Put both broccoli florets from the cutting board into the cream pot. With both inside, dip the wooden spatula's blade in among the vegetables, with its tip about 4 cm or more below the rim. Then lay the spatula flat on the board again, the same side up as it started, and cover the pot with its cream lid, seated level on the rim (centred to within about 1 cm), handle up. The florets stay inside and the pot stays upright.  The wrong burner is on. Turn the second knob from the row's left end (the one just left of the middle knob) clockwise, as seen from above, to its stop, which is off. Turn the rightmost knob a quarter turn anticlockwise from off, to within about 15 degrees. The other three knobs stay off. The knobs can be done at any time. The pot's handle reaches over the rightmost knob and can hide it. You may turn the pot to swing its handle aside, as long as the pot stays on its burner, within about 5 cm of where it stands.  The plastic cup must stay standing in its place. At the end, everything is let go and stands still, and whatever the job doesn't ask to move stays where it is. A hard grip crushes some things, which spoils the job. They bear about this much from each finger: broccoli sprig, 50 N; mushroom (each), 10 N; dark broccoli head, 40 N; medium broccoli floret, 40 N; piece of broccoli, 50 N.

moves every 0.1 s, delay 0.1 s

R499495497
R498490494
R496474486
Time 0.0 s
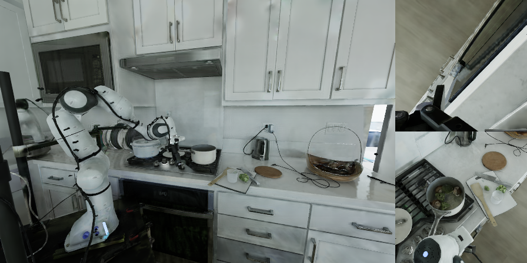C510 R470603470523596486466521592087e366494411

R494459478
R488440476500499502500
R482428479501498503500
R473421499503495507500
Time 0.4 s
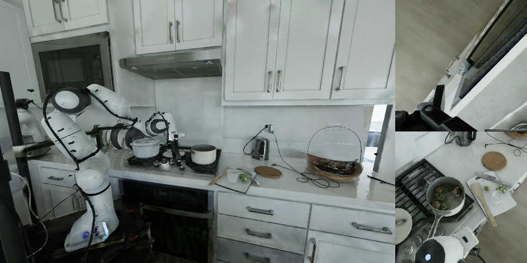C510 R469588464522596485467522592087e359496407

R466419517504492510500
R462424538504490514500
R462430550504489516500
R465436557504489518500
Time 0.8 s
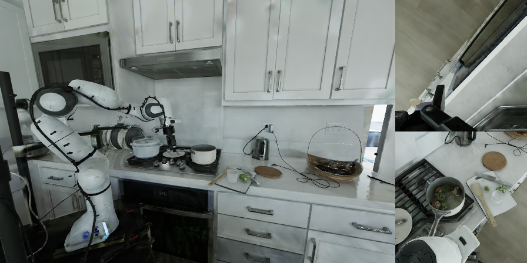C510 R459568471515598490459515590087e355497403

R468440560503489518500
R474448556503490517500
R478455551502491516500
R485467539501493513500
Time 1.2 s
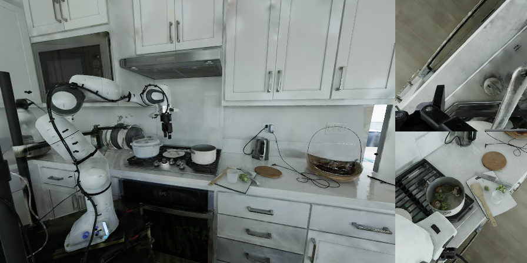C510 R449552486501600495450505586087e361495406

R490475529500494510500
R495484518500496507500
R497490511500497505500
R498493506500498504500
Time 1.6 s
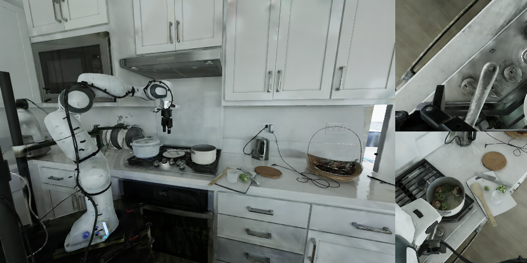C510 R447547492495600495447502585087e367494410

R497495504500498503500
R497495503500498503500
R497495503
R498496503
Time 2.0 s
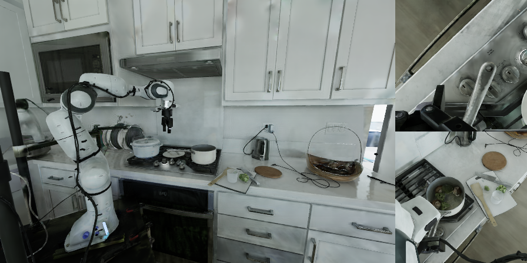C510 R447547492493600495446501584087e368494410

R499497502
hold
hold
hold
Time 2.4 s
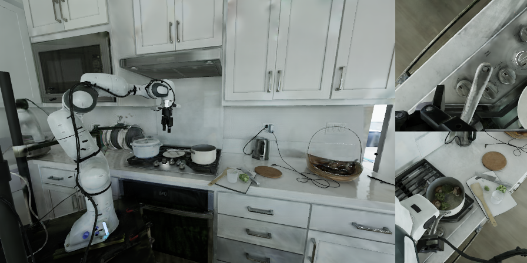C510 R446546493492600495445500583087e369494411

hold
hold
hold
R501505501501502499473
R503509503501503498473
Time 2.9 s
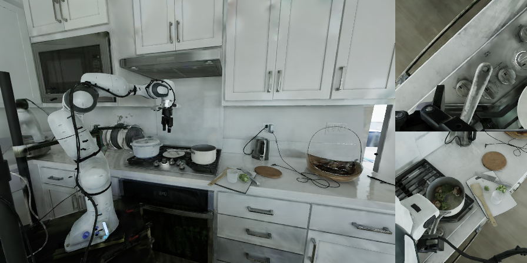C510 R446546493492600495445500583084e369494411

R509523507501508497476
R515536512502512496486
R522554517502517494500
R527566520503520493500
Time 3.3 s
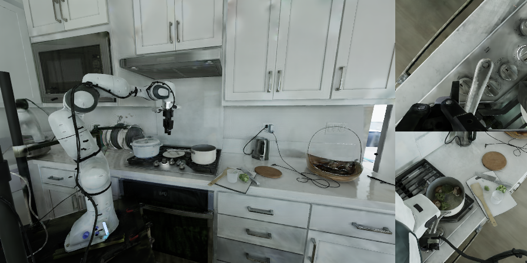C510 R449552496493600497451500587060e371494412

R525568518502519493500
R523565513502517494500
R516558506501513494500
R512553501500509495500
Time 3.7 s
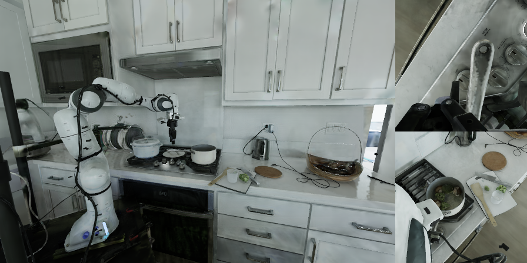C510 R455571502496600500466499594060e374494415

R507542497500506495500
R505533496500504495500
R504520495500503495460
R504511494500502495460
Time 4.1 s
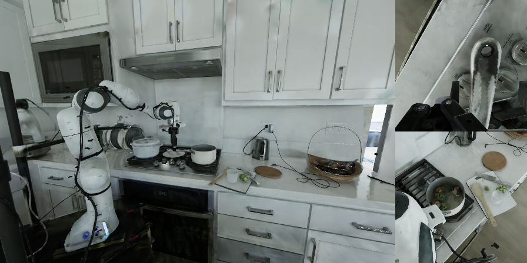C510 R456581503496600500469499595056e376494417

R504506494500502496460
R504504494500502496460
R504504494500502496464
R503504495500501496474
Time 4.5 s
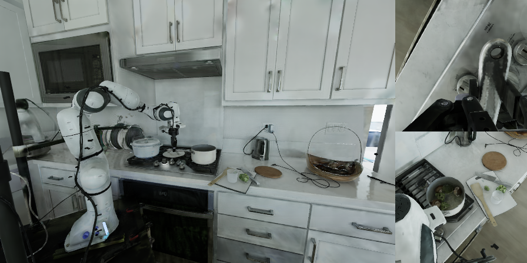C510 R456582503497600500470499595027e376494417

R505504491500499496474
R507504487499496496474
R512503478500489497490
R516502469500483498490
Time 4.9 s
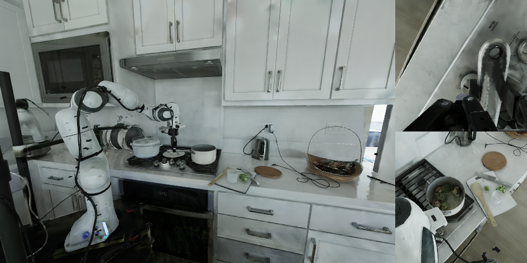C510 R458582500499600500465500594026e374494415

R523502459500478499490
R527502454500475499490
R530502453500474500490
R532501453499474500490
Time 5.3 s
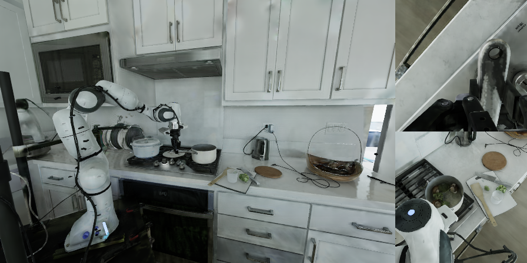C510 R464583490500600500447500585026e373494413

R535501456500474500490
R536501460500474500490
R539501464500474500490
R542501468500473500490
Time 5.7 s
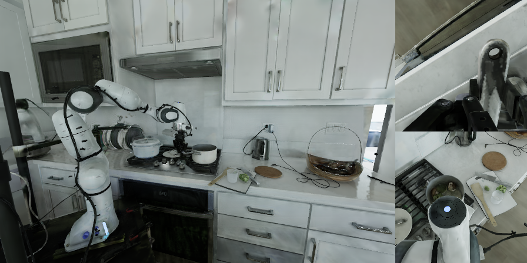C510 R474583477501600500427500568026e375494412

R547500473499473500490
R551499477499473501490
R553499482499474501490
R554500485499475501490
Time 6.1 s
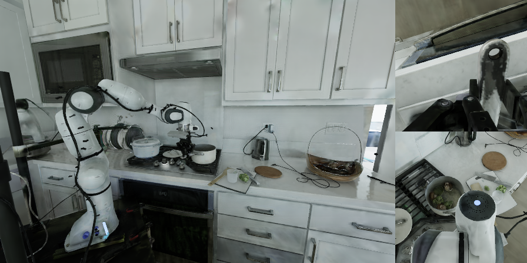C510 R485583468501600500412501547026e379494412

R546501492500480501490
R538502499500484501490
R527502506500490501490
R519502511500494501490
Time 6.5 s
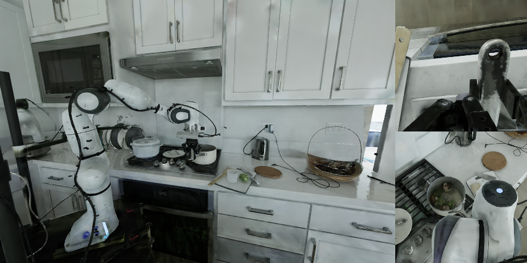C510 R494582463501600500406501533026e384494414

R515502513500496501490
R513503514500497501490
R513503514501497501534
R512503514501497501535
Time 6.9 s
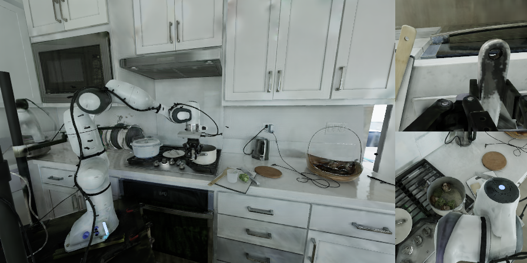C510 R495582462501600499405501532026e386494415

R512503514501497501535
R510502512501498501525
R507500508501499501516
R504498504501499501507
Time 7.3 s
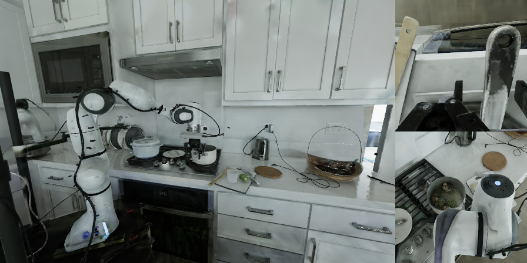C510 R498583466501600499405501530060e389495417

R500497500
R497497498
R495497497
R495498497
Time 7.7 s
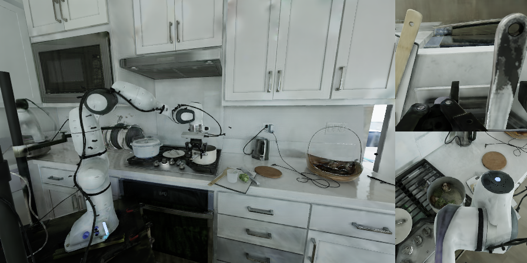C510 R499583467501600500404501529060e390495417

R494499498
R495498498
R496498499
R497499499
